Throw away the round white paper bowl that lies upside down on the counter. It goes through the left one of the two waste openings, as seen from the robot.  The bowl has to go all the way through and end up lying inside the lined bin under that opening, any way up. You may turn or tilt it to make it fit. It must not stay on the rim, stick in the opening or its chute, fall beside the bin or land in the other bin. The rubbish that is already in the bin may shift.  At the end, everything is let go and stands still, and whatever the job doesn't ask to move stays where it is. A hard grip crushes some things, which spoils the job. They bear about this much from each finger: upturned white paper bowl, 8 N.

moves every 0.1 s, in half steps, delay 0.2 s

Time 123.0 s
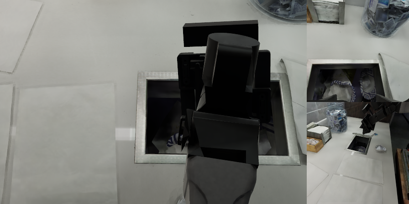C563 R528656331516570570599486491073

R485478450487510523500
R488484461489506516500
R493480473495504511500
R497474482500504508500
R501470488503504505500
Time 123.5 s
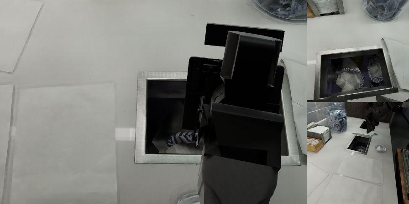C563 R526655324509577563599498488073

R503470488503504505500
R503472490
R500480492
R498488493
R499496498
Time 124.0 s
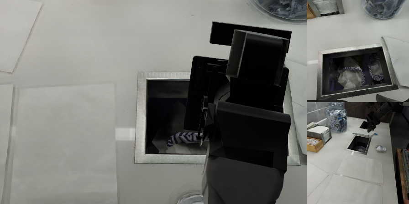C563 R526652323509577563599500486073

hold
hold
hold
hold
hold
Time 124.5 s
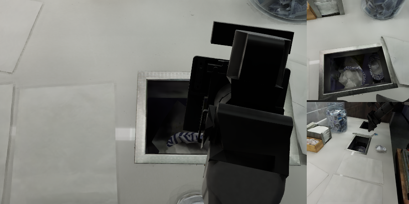C563 R526651322508577563599501486073

hold
hold
hold
hold
hold
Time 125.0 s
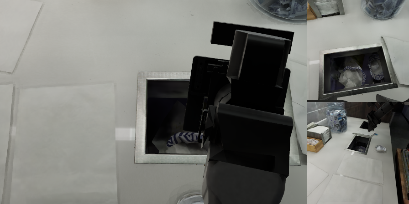C563 R526651322508577563599501486073

hold
hold
hold
hold
hold
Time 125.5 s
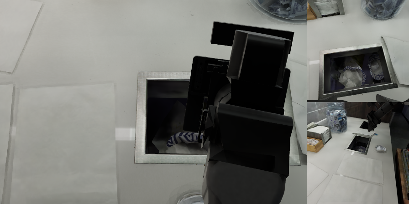C563 R526651322508577563599501486073

done
